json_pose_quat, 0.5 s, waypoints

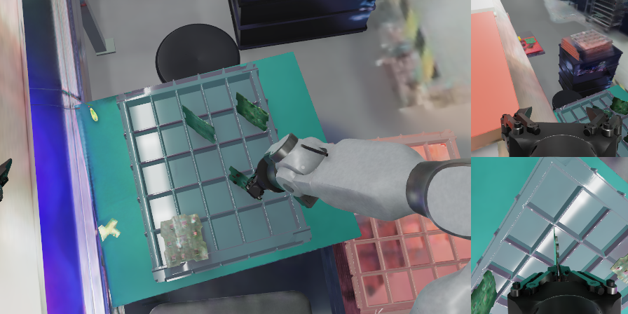R 471 -73 105, 24 25 -94, -73 69 0, 5. L 414 333 532, 78 -22 -59, -27 -96 0, 89. Camera 124 -6 1216, 35 -3 -94, -10 -100 0
{"right": {"position": [0.471, -0.073, 0.105], "rotation": [0.163, -0.389, 0.904, 0.068], "gripper": 0.005}, "left": {"position": [0.414, 0.333, 0.532], "rotation": [0.061, 0.884, -0.123, 0.447], "gripper": 0.089}}

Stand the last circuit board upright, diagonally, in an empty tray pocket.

{"right": {"position": [0.459, -0.087, 0.153], "rotation": [0.162, -0.385, 0.906, 0.067], "gripper": 0.022}}
